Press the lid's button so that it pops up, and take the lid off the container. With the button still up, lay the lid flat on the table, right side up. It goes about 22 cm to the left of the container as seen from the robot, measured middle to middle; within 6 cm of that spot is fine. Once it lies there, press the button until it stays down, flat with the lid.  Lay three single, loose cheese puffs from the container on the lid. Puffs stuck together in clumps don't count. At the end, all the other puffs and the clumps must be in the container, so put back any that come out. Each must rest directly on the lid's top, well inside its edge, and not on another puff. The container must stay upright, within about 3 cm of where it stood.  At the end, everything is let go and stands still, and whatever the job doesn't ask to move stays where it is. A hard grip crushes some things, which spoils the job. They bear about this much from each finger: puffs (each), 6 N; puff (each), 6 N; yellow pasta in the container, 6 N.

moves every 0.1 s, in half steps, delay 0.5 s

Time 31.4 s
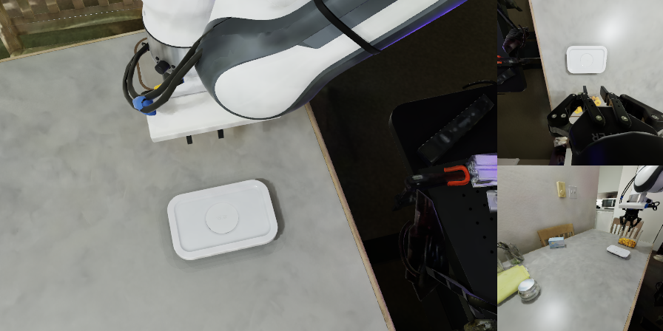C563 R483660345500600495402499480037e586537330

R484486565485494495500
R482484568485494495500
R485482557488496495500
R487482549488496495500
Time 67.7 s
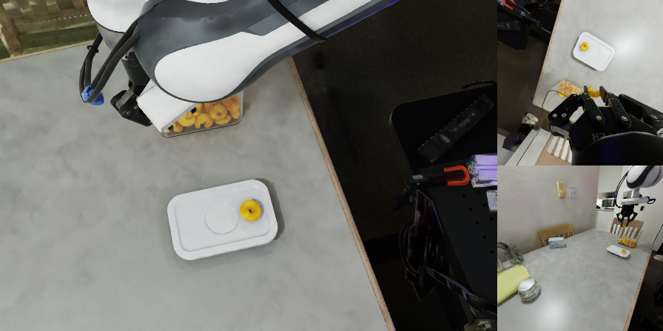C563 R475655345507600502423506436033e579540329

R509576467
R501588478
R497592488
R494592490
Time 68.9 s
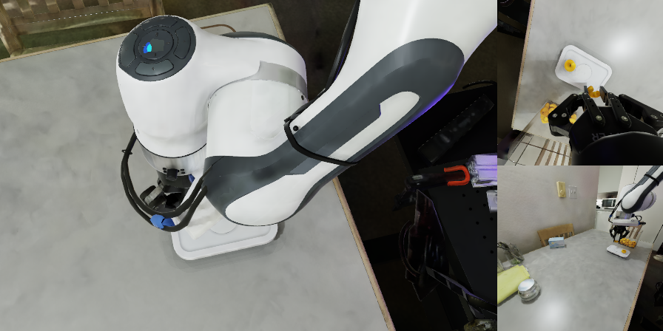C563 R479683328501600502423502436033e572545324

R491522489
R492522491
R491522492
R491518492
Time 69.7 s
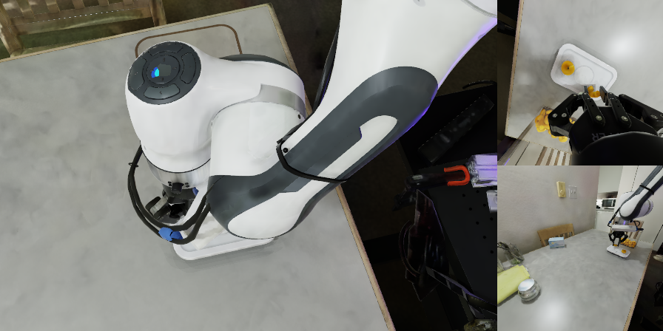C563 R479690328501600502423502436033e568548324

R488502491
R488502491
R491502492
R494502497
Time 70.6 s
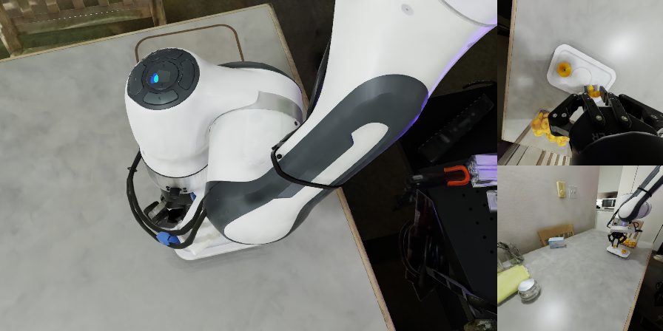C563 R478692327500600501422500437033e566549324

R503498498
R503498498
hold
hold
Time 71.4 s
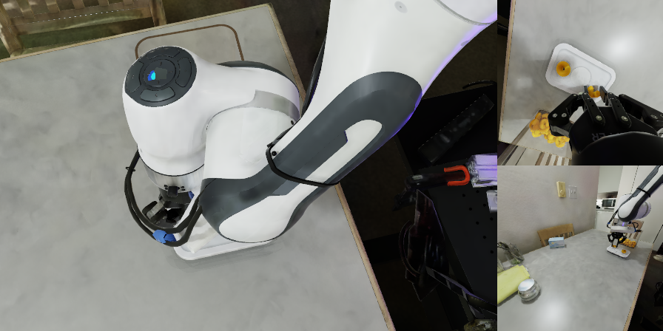C563 R478693327501600500423500437033e566550324

hold
hold
hold
hold
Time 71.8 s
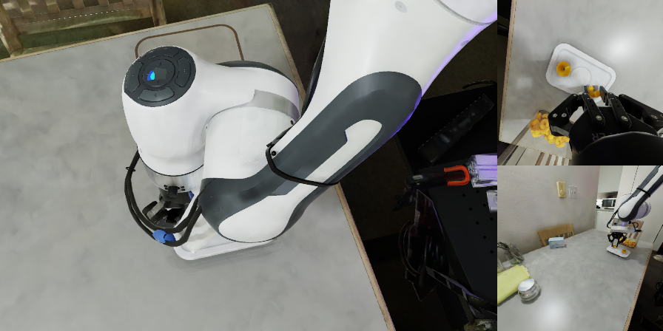C563 R478693327501600500423500437036e566550324

hold
hold
hold
hold
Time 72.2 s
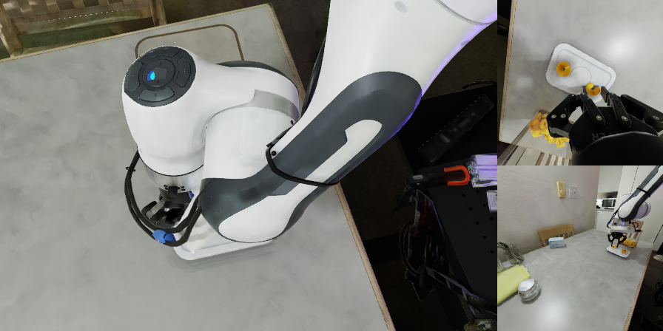C563 R478693327501600500423500437040e566550324

R510470501
R516440500501500497500
R514394501
R516360500
R511342519
R508340534
R505376553501514497481
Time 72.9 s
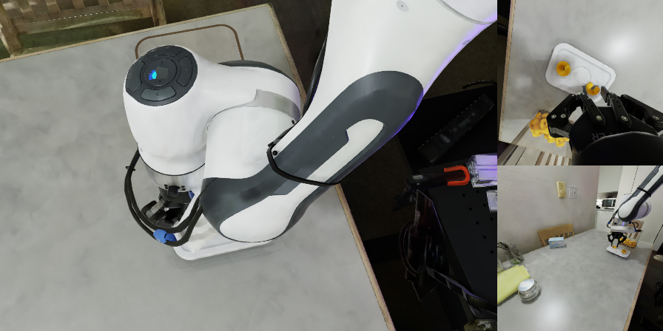C563 R478691327500600500423500437040e567549324

R498412564500528496481
R495450572499542494485
R492474578496550493494
R491490584496554493500
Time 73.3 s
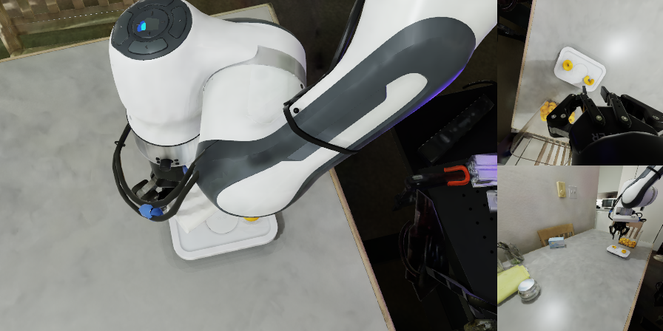C563 R478673328499600499422499437040e576542325

R488498588494556494500
R488502563496540493500
R484508565494540494500
R480510569493544492500
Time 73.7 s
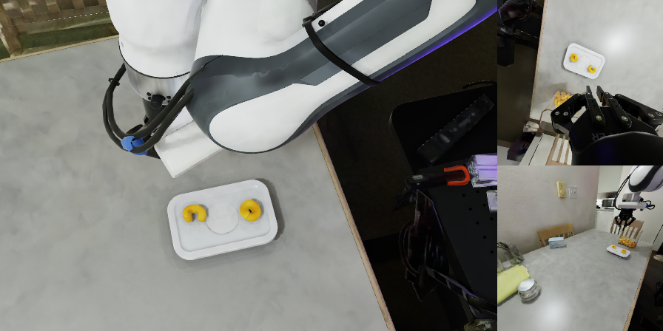C563 R478659337499600499415499447021e584537327

R481512555496536493500
R479512568495538491500
R479512572495544491500
R480510558494536494500
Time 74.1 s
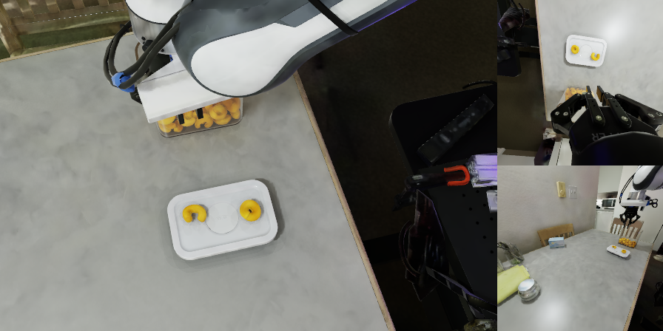C563 R478657350499600498405498468021e584538330

R479510563494536494500
R481510559494536494500
R480510558494536494500
R481510543496526493500
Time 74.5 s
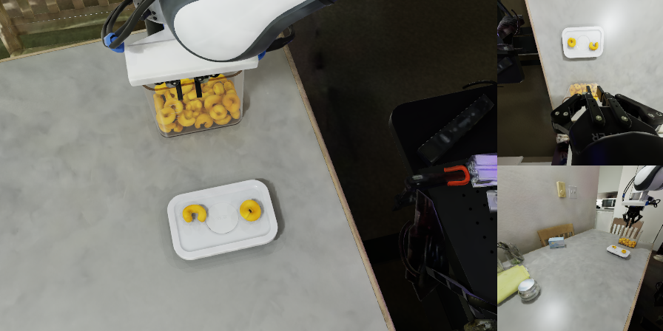C563 R478657359500600497401499486021e582539332

R482510536496522493500
R482510529496520493500
R482510529496520493500
R484510528495520496500
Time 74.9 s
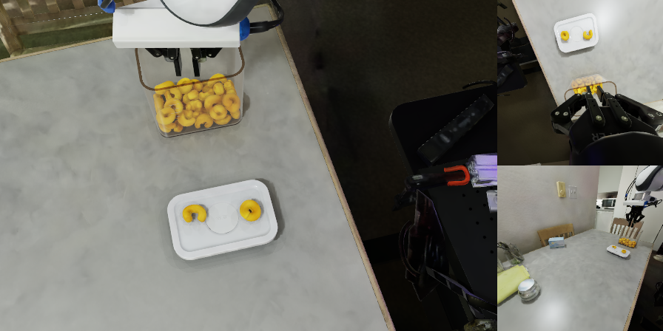C563 R477658370499600495400499505021e579541334

R485510525495518496500
R485510522495516496500
R487508521497514495500
R486508520497514495500
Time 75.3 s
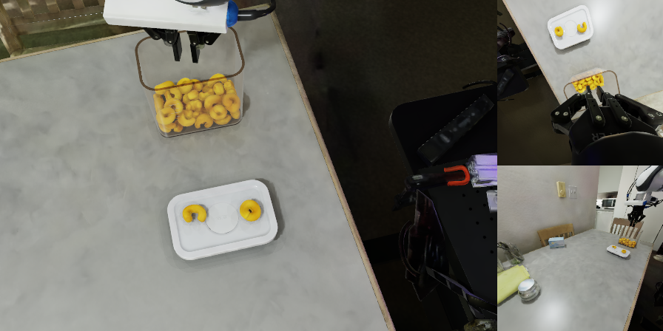C563 R476658375500600494401501514021e577542336

R487508517497512495500
R487508510495510496500
R487508505495508496500
R488508503497506495500
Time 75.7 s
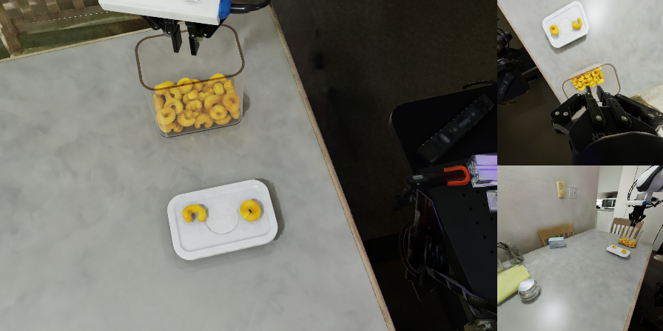C563 R476658378499600494402500520021e576543336

R488508503497504495500
R489508502497504495500
R489508504497504495500
R490506503
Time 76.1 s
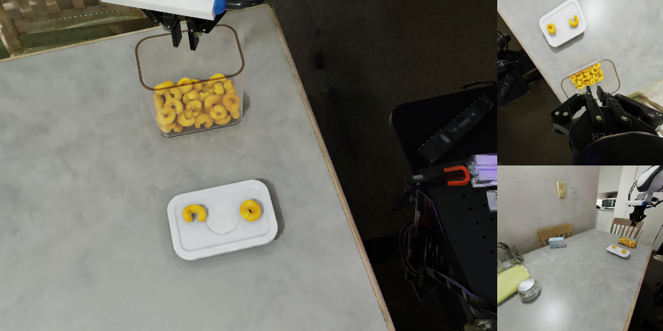C563 R476658380499600494403500524021e575543337

R494504501
hold
hold
R502496496
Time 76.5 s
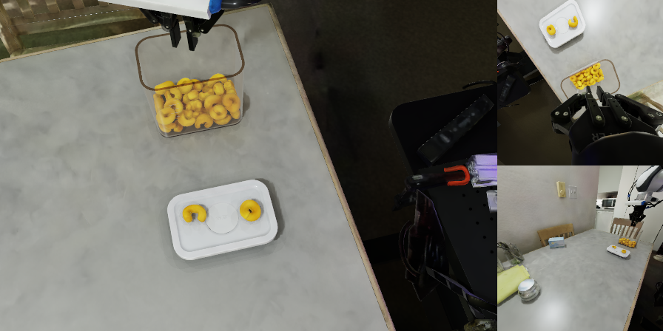C563 R475658380500600493403502525021e574544337

R502496496
R502498496
R502498496
R503498498
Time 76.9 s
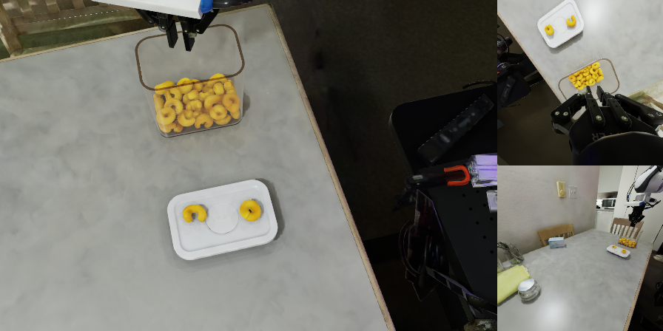C563 R474660381502600492404504526021e572546338

R503496498
R503496498
R503496498
R502526496
R501556495
R501556497
R496578500
R492588502
R492592502
R493574504
R494566506
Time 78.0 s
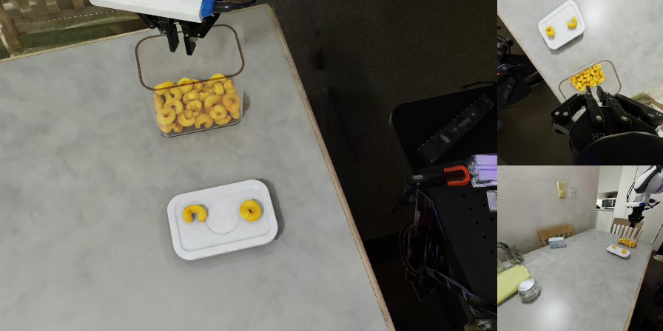C563 R474662380502600491404505527021e571546338

R494556506503496505500
R494550506503496505500
R497546506502496503500
R497542506502496503500
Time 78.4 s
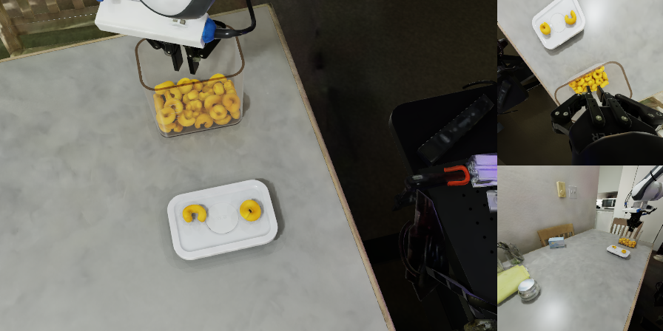C563 R475672379503600491404505528021e568549338

R497538506502496503500
R495536507503494505500
R497534506503494505500
R497534506502494503500
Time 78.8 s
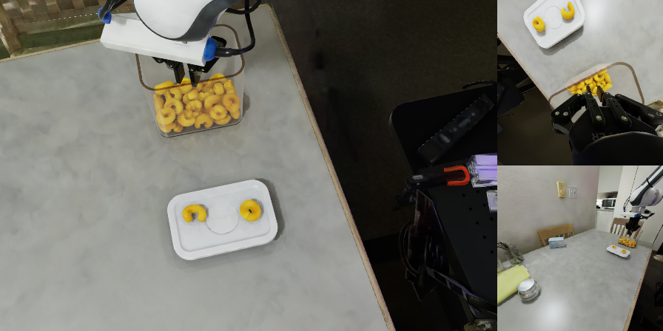C563 R475679378503600491404505528021e565552339

R497530506502496503500
R495524507502496503500
R495520507502494503500
R495516507502494503500
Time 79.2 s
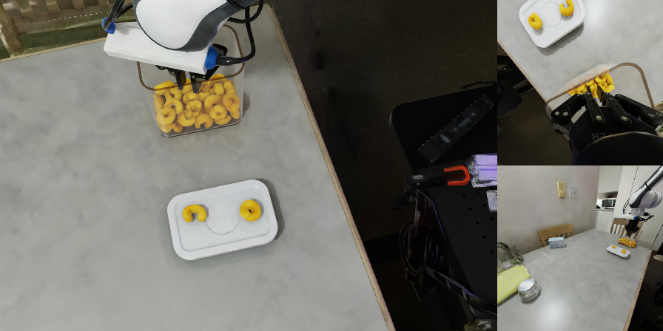C563 R475683378503600491404505529021e564553339

R493514508502494503500
R494514510502496503500
R494514510502496503500
R495512507
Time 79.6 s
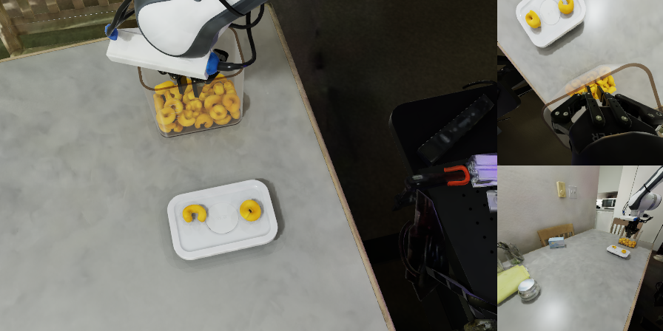C563 R475685378503600491404505529021e563554339

R499510505
R499504503
R498500501
hold
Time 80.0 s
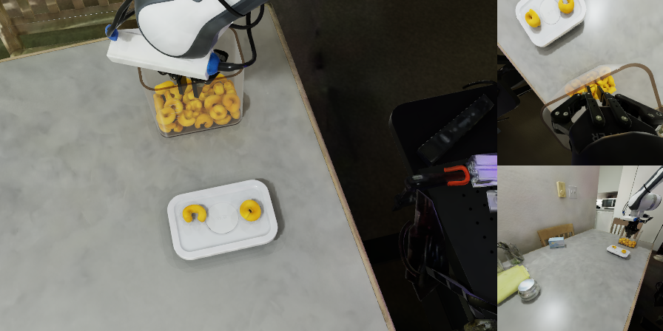C563 R475685378502600491404505528021e563554339

hold
hold
R499506498
R499512498
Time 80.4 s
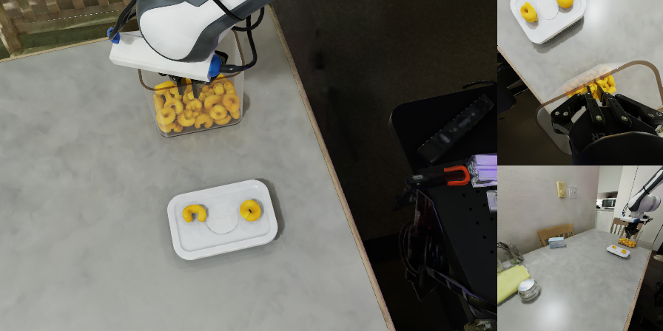C563 R475687379501600492404504527021e562555340

R499518498
R501522497
R501524497
R500526496
R498520497
R499514498
R499508498
R499504498
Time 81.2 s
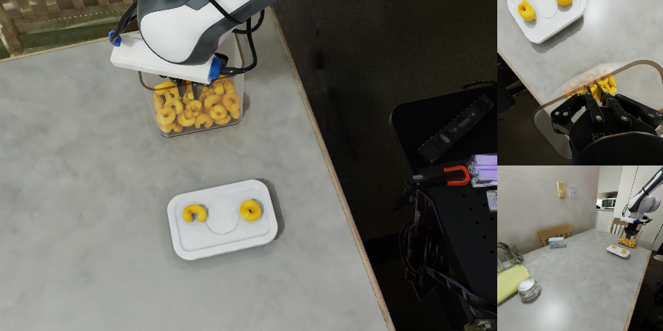C563 R475689379501600492404503527021e561556340

hold
hold
hold
hold
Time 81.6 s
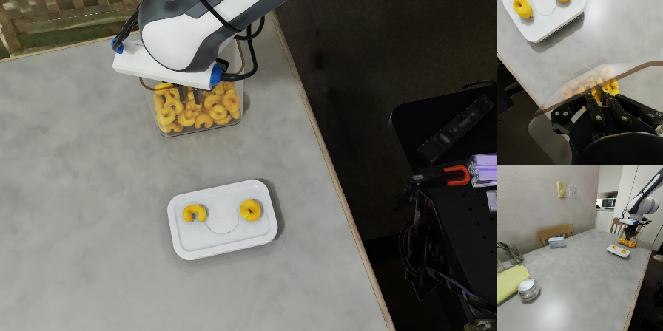C563 R475691378501600492404504527021e560557340

R500504500
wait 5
R498500501500500500490
R498500501500500500490
R498500501500500500493
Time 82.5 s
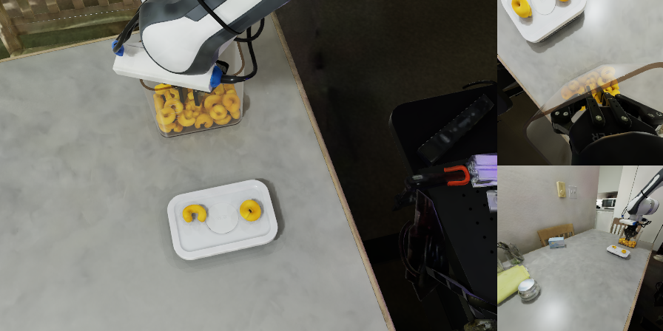C563 R475692378501600492404504527021e560557340

hold
hold
hold
hold
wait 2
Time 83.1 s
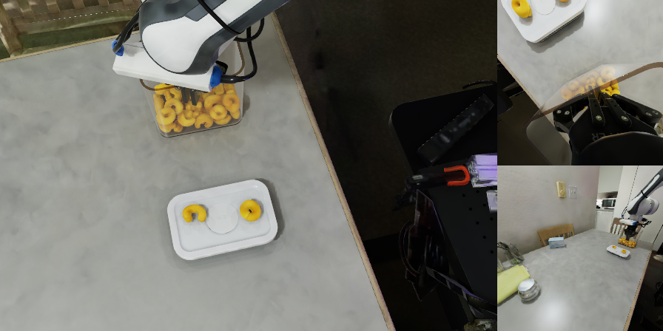C563 R475692378501600492404503527011e560557340

hold
R509488495
R519476489499500498500
R519460489
R519446489
R521412492
R525386495
R524366502
R522354506
R517354509504502495500
R510356510504502495500
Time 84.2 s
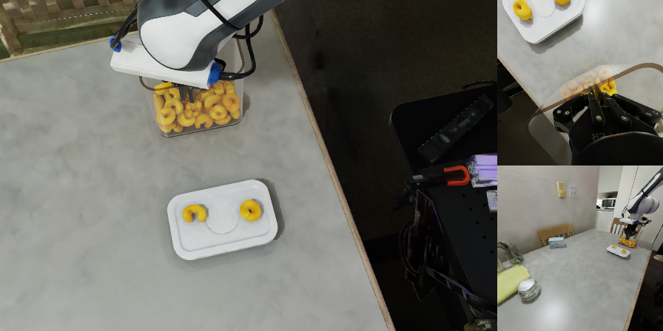C563 R474689378500600491404502527011e561556340

R515400505504502495500
R518440499503504494500
R521476497505504493500
R523492496504504491500
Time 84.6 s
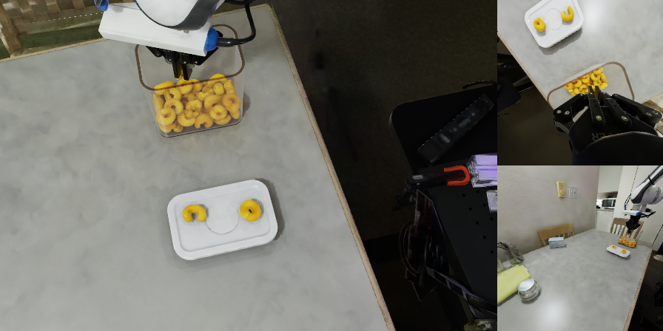C563 R473672379499600490403502525011e567550339

R521496497504504491500
R521496497505504493500
R517494497503504494500
R512494497
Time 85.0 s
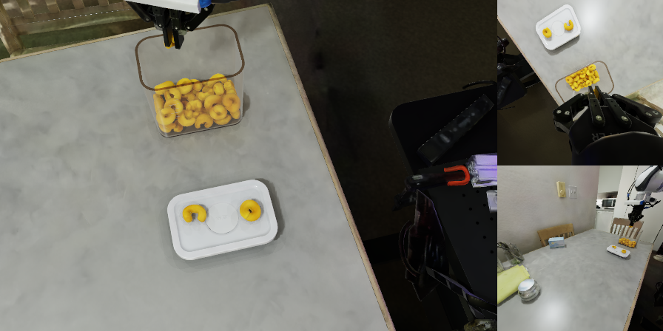C563 R471658381498599490403500525011e572545339

R510494497
R506494499
R504494500
R503496498
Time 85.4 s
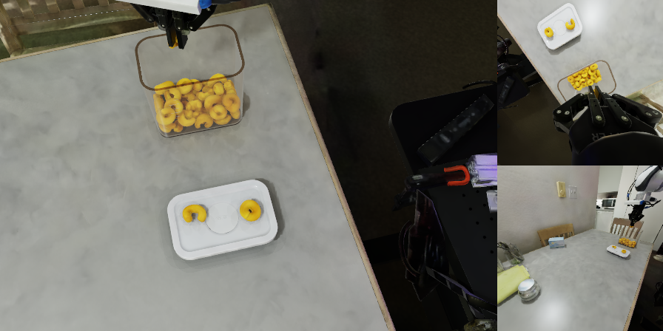C563 R473658380500600491403502526011e573545338

hold
hold
hold
hold
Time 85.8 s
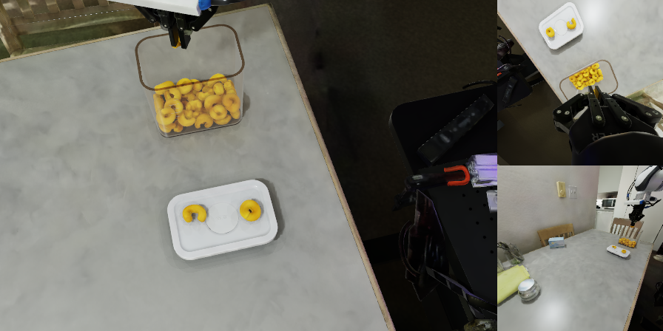C563 R474657380502600492404504527011e573545337

hold
hold
hold
R499486475
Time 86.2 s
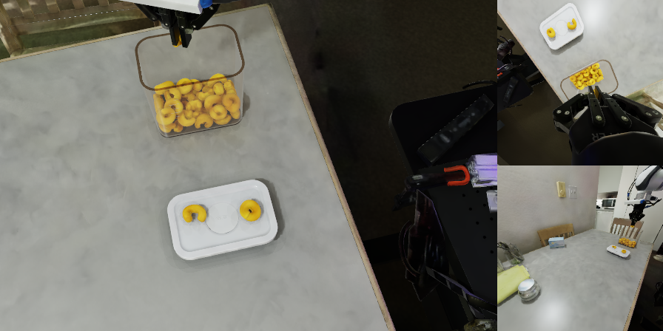C563 R474657380502600492404504527011e573545337

R502474448503498501500
R502470443
R506476427
R510486418503500501500
R512496410
R508500430
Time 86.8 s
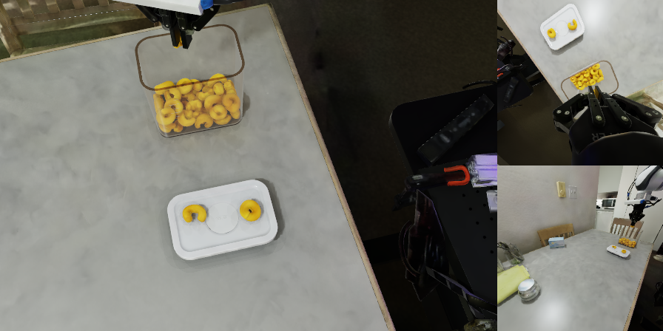C563 R474656378502600492404504527011e574544336

R506502430505502504500
R506502430505502504500
R506502418505502504500
R503500433
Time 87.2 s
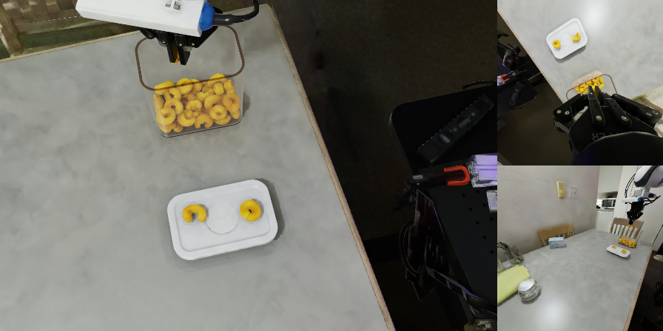C563 R475653368502600493403504526011e577541333

R504498431503502505500
R503498429503502505500
R504500419505502504500
R501500435
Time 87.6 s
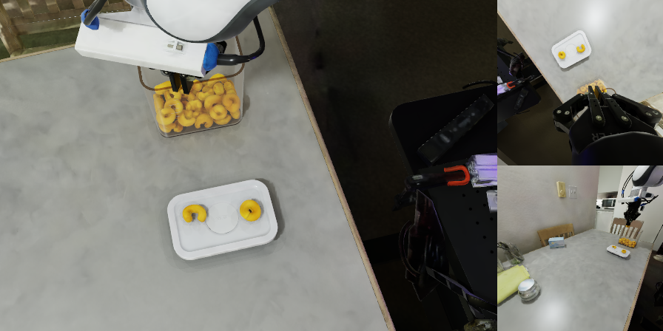C563 R476653356503600495403504526011e581539330

R501502430
R500506428503502505500
R501508418505502504500
R500506436505502504500
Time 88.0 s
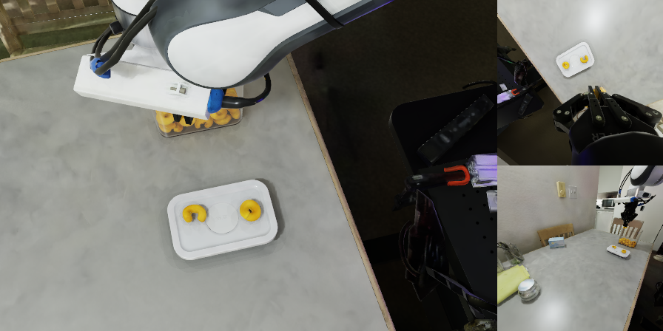C563 R477653344502600496403503526011e583538328

R499524438
R497542444
R496558442
R494550457
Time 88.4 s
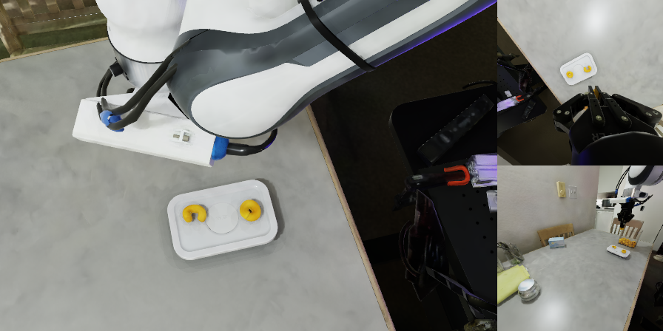C563 R479654333502600498403503526011e585537325

R488566472
R485582486
R483598491
R482584492
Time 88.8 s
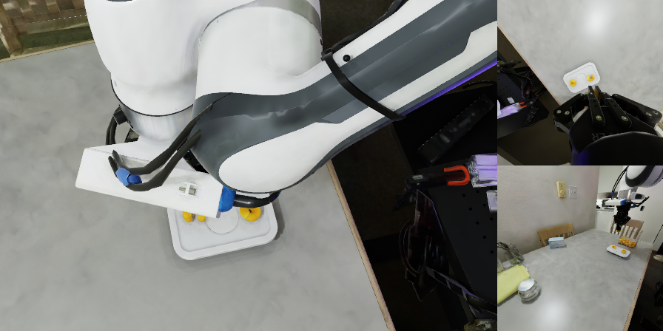C563 R480656322502600499403502526011e586537323

R480584493
R480580493
R480576493
R481572495
